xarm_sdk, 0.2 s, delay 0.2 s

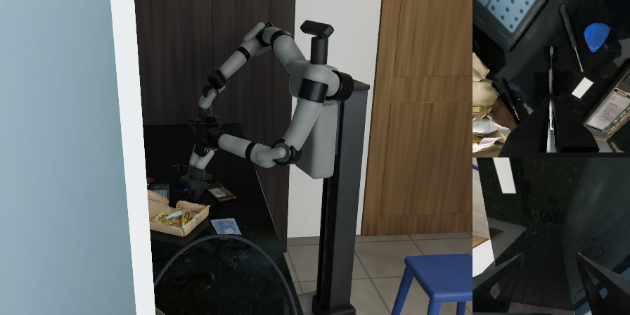R 291 -381 128, -3 0 -100, 100 0 -3, 90. L 442 -48 13, 7 -12 -99, -87 -50 0, 4. Camera 935 1691 827, -33 -88 -34, -94 35 0
right.set_servo_cartesian([291.5, -381.0, 128.4, -178.5, -0.1, 89.8])
right.set_gripper_position(847)
left.set_servo_cartesian([442.0, -47.6, 12.8, -179.9, -8.2, -59.9])
left.set_gripper_position(41)

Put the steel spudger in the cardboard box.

right.set_servo_cartesian([291.3, -381.1, 128.2, -178.4, 0.0, 89.8])
right.set_gripper_position(844)
left.set_servo_cartesian([447.4, -38.7, 48.5, -180.0, -8.1, -62.8])
left.set_gripper_position(0)
